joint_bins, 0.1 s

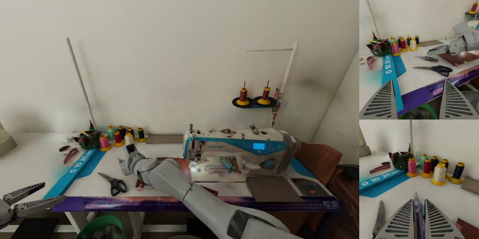R joints -45 8 -52 -81 24 -39 -18, 455 307 56, 68 56 -46, 64 -77 0, 26. L joints 123 33 -55 -110 -35 17 -56, 230 489 109, 80 -37 -47, -42 -91 0, 119. Base. Camera -123 24 582, 89 0 -45, 0 -100 0

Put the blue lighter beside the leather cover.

125 125 128 122 128 127 127 1 128 128 128 128 128 128 128 253 128 128 128
